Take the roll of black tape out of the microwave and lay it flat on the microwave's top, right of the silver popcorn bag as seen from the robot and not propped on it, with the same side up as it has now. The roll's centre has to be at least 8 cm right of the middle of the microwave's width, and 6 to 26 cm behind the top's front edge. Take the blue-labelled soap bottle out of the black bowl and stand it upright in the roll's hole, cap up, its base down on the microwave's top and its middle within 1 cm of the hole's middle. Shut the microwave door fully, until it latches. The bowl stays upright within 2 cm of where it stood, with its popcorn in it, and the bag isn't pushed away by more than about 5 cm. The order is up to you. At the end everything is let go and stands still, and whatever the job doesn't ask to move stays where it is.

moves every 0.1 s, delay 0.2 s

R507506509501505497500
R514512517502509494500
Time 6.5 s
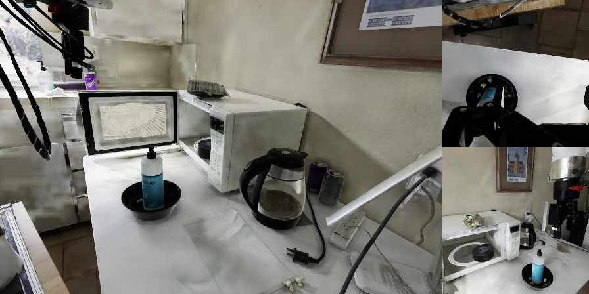C521 R407518398492599493436500577089e367448292

R522518527503514490500
R528522531502516488500
R527520527501515489500
R528521528501515489500
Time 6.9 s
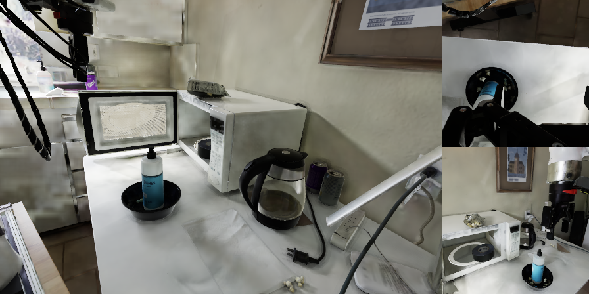C521 R410522404498600497444501583089e366447295

R530521530502516488500
R529519529502515488500
R529520530502515488500
R530520531502515488500
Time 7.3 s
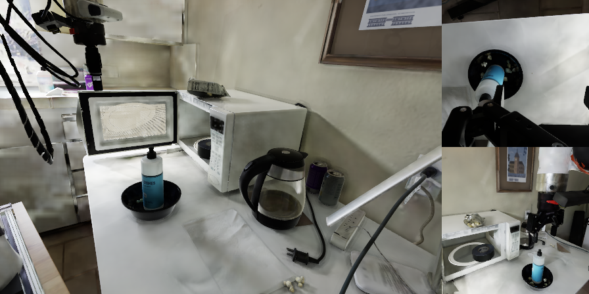C521 R418528413508600499457504590089e366445303

R530519531502514488500
R530520533502514488500
R531520536503513488500
R531519538503513488500
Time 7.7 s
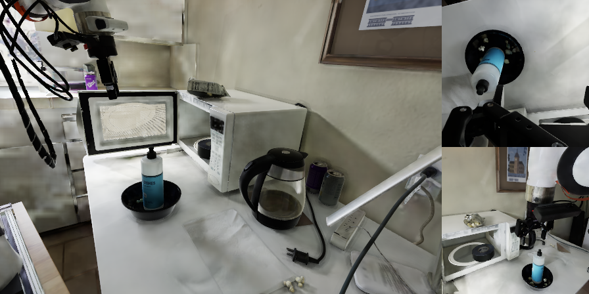C521 R425535421521598500471506595089e367442312

R531520540503513488500
R531520541503513489500
R531520542503512489500
R523514533502509493500
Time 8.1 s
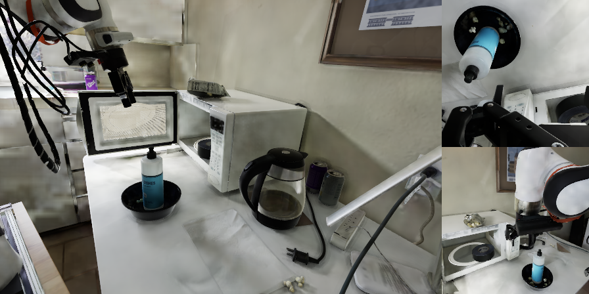C521 R434541430534594500484506598089e371440324

R522515534502508493500
R524515536503508492500
R528518541503509490500
R521515534503507494500
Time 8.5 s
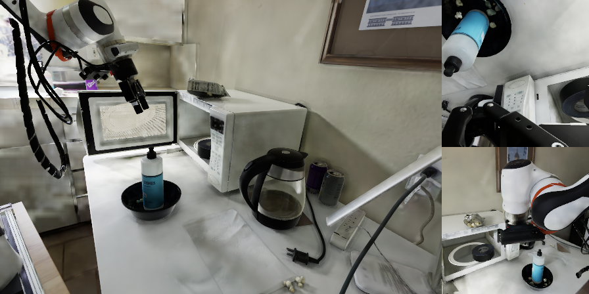C521 R441546438545589497493507599089e381439335

R521516535503508495500
R524516536503508494500
R527518540503509492500
R519518533503507496500
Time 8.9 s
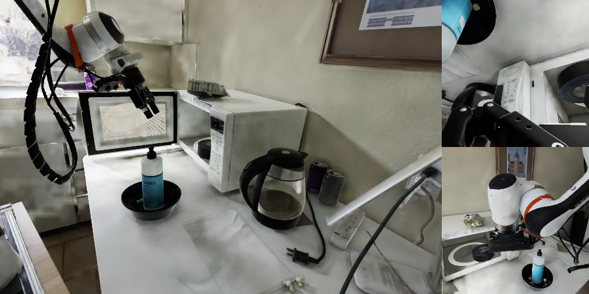C521 R448551446555583497499505600089e398440344

R520522534502507496500
R523522534501507494500
R527522537500508490500
R520518530500506493500
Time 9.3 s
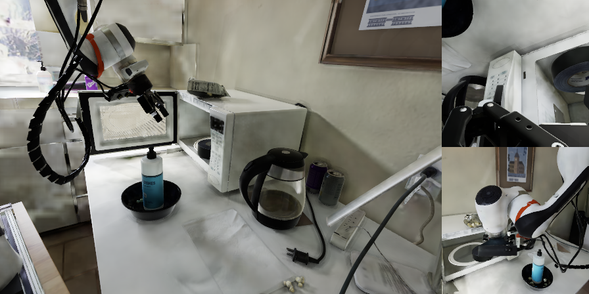C521 R454556455561579496504502600089e418446352

R521520532499506492500
R525519533499505490500
R528518535500505489500
R522516530500505491500
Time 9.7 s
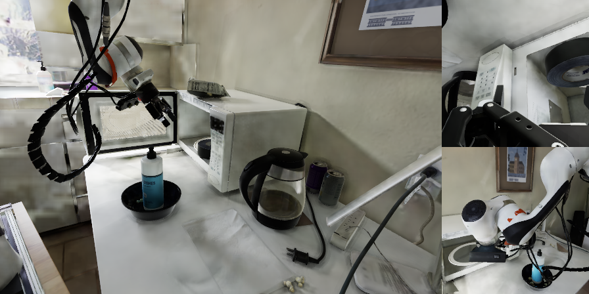C521 R460562463567574493509501600089e426455362

R520515527499505492500
R519512524499504492500
R518509522499503493500
R516508519499503493500
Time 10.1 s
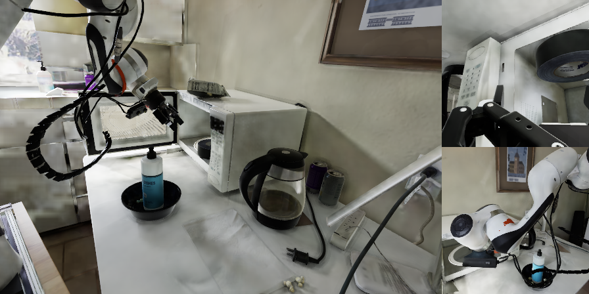C521 R466567470573568491511501599089e429463371

R514506516500503494500
R512504514500503494500
R511502512500502495500
R511501511499502495500
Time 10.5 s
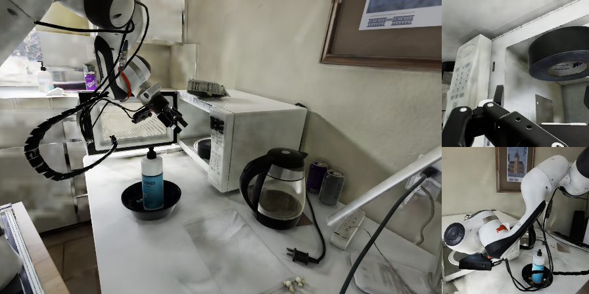C521 R469570475576565490513500599089e430468377

R511501510499502495500
R511501510499502495500
R509501508499502496500
R507500506500502497500
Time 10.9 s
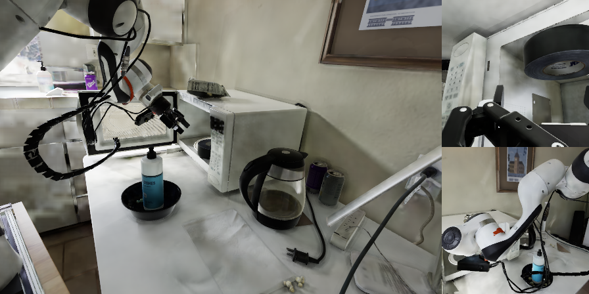C521 R471571477577562490513500599089e430471379

R505498504500501497500
R505496503500501497500
R505496503500501497500
R505496502
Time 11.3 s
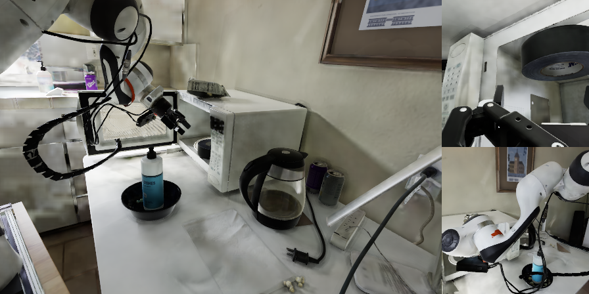C521 R471572478578562489513500599089e430473380

R504497502
R502499501
hold
hold
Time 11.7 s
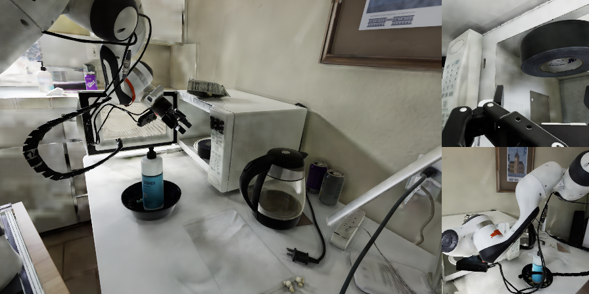C521 R472571478579560489514500599089e430473381

hold
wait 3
R512508499500500500494
R524516497500501500494
R535525497500501501489
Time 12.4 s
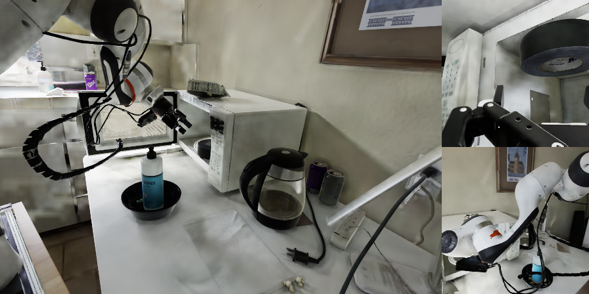C521 R473571478579560488515500599088e430474381

R540531498500500502495
R534530500
R533530500501499503500
R530527501501499503500
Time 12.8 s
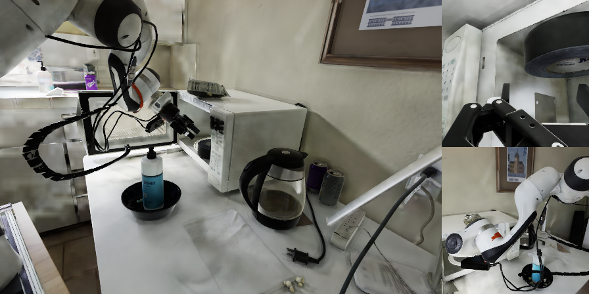C521 R484578476580558486517501599077e433477382

R528525502501498503500
R519518503501498503500
R516516503501498503500
R514514504501498503500
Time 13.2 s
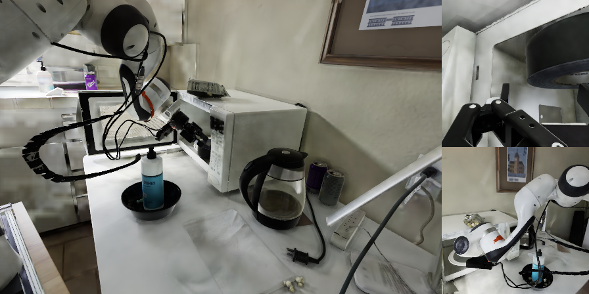C521 R492585475580558485518501598078e436482383

R513514504501497503500
R513513503501497503500
R511512502501497503500
R510511502501498503500
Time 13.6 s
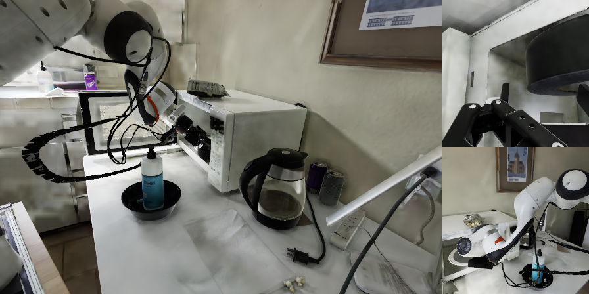C521 R496588474580558486518500598078e437484383

R509510503501498503500
R508510503501498503500
R508510503500497503500
R506509503500497503500
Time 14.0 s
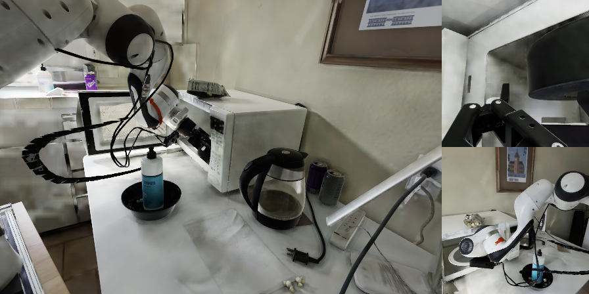C521 R499590474580558485518500598078e438485383

R504507504500497503500
R502505504500497503500
R501504504501497503500
R501503504501497503500
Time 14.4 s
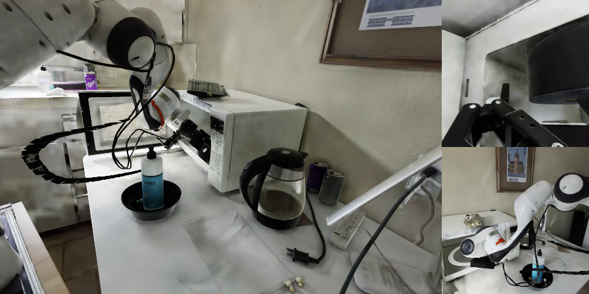C521 R500591474580558485518500598078e439486383

R501503504500498503500
R502503502500498503500
R501502501
hold
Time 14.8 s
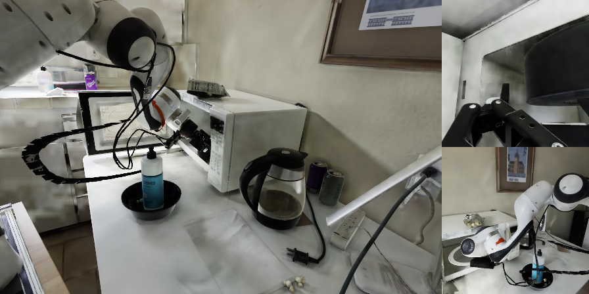C521 R501592475580559487516500599078e439487383

hold
R498500499
R497500499
R497500499
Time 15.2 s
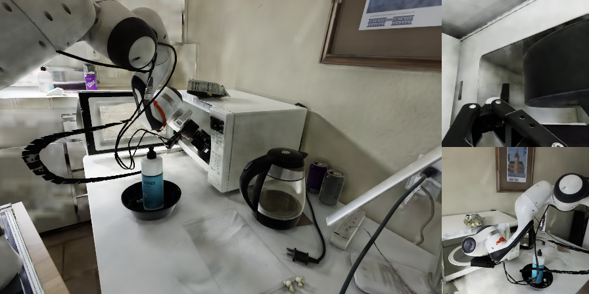C521 R501592475579560488515500599078e440487383

R498500499
R498500499
R499500498
R499500498
R499500498
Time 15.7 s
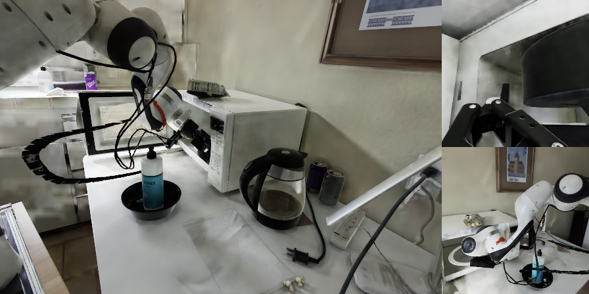C521 R501592475579560488515500599078e440487383

R499500498
R499500498
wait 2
R500500499500500500460
R500499499500500500460
R500499499500500500460
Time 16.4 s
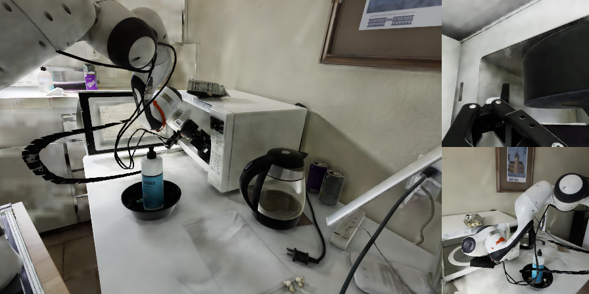C521 R501592475579561488515500599075e440486383

R500499499500500500460
R500499499500500499460
R499501499499500500460
R499502499499500500460
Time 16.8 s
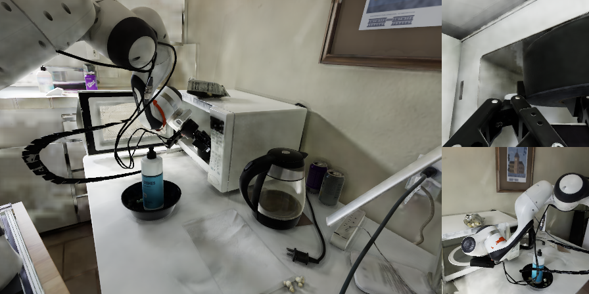C521 R501592475579561488516500599046e440486383

R499502499499500500460
R499502499
R499502499
R499502499
R499502499
R496495498
R494488497
R491481495
R489474493
R490474494
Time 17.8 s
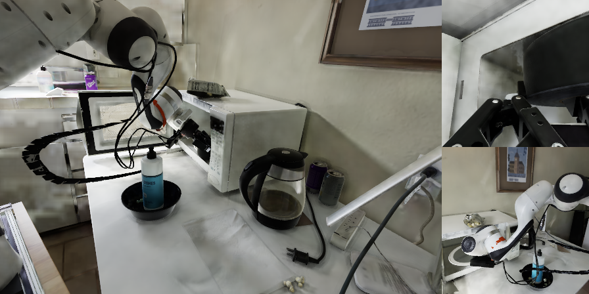C521 R500591475578561487516500599046e440486382

R494475496
R498478497
R501479498501500497490
R502479499501500497490
